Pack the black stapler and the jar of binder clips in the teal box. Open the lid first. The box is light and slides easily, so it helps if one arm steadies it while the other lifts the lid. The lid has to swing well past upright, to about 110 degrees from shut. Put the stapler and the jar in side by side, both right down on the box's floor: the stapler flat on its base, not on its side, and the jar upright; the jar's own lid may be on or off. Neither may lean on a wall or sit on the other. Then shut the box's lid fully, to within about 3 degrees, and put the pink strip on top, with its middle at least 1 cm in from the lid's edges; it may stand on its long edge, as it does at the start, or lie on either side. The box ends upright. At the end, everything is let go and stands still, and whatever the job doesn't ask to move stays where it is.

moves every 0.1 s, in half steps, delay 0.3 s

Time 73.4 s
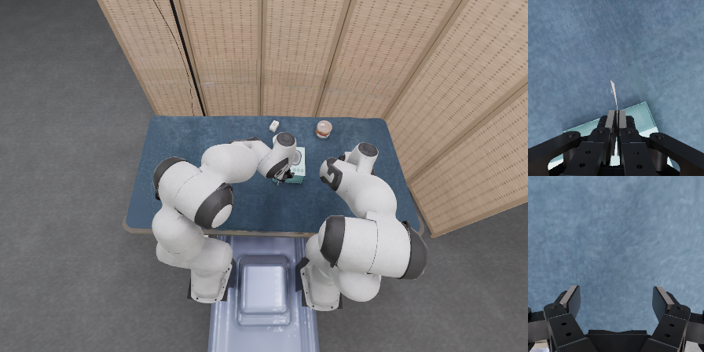C563 R588768370500600500600500490065e555640278 L520770391500600504410498544002e453645315

L559520607490510500498
L551522581492510501498
L543518560494508501498
L530506533494508501498
L519496514494508501498
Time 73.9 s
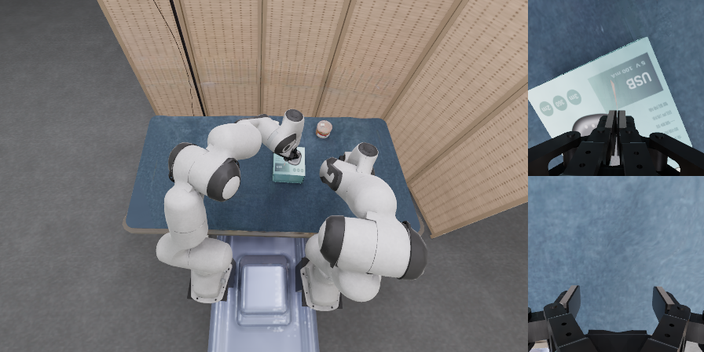C563 R588768370500600500600500490065e555640278 L529772416500600502412499547002e456655334

L512488501496508502498
L505484496496508502498
L505482494498506503498
L503484492496506502498
L505486494496506502498
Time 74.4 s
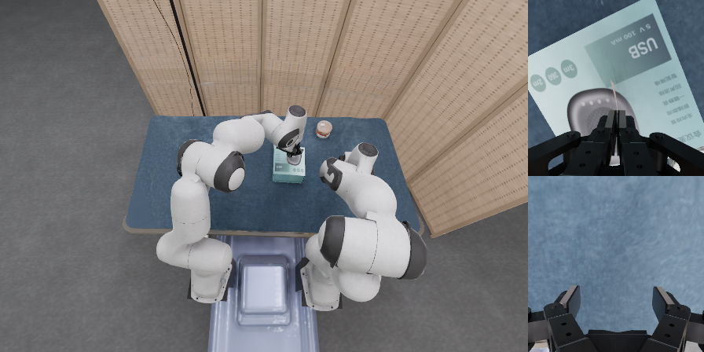C563 R588768370500600500600500490065e555640278 L531774419501600501412500547002e458660340

L502490494
L502494494
L502496494
L502498494
L501498496
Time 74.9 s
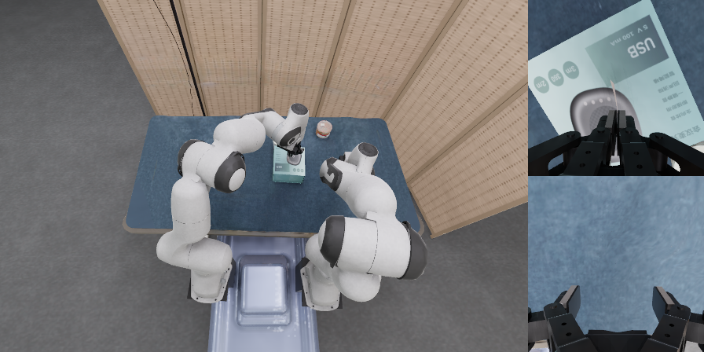C563 R588768370500600500600500490065e555640278 L532772419499600500413499550002e458660340

L501498496
hold
hold
hold
hold
hold
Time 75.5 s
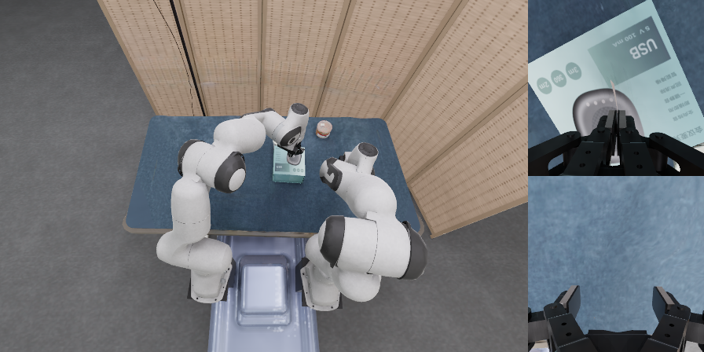C563 R588768370500600500600500490065e555640278 L532772419499600499413500550002e458660340

L497508500
L499516502
L500532503
L502546504
L502554504
L502554507
L503544510
L504534515508500499498
L504526515508500499524
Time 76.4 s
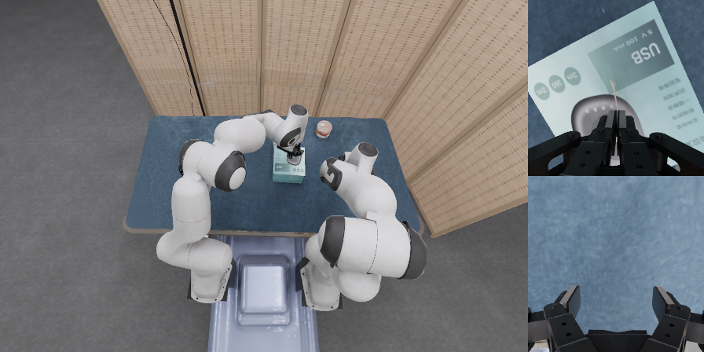C563 R588768370500600500600500490065e555640278 L532776417499600496413501550002e459661341

L504520515510500500524
L502518514509500502521
L502518514507500500512
L502518514507500500500
L502518514507500500500
